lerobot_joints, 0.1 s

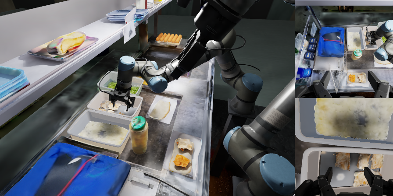R joints -50 -130 -72 -60 82 -59, 708 56 78, 21 1 -98, 97 13 21, 77. L joints -52 -61 -87 -100 74 34, 375 332 526, 49 -1 -87, 0 -100 2, 88. Camera 321 747 740, 25 -76 -60, -95 -31 0
{"right_j1.pos": -50.4, "right_j2.pos": -129.7, "right_j3.pos": -71.8, "right_j4.pos": -60.0, "right_j5.pos": 81.9, "right_j6.pos": -58.8, "right_grip.pos": 87, "left_j1.pos": -51.8, "left_j2.pos": -60.8, "left_j3.pos": -86.6, "left_j4.pos": -100.3, "left_j5.pos": 73.6, "left_j6.pos": 33.9, "left_grip.pos": 100}

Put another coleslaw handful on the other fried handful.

{"right_j1.pos": -51.1, "right_j2.pos": -131.3, "right_j3.pos": -70.4, "right_j4.pos": -61.4, "right_j5.pos": 83.8, "right_j6.pos": -59.2, "right_grip.pos": 87, "left_j1.pos": -51.8, "left_j2.pos": -60.8, "left_j3.pos": -86.6, "left_j4.pos": -100.3, "left_j5.pos": 73.6, "left_j6.pos": 33.9, "left_grip.pos": 100}
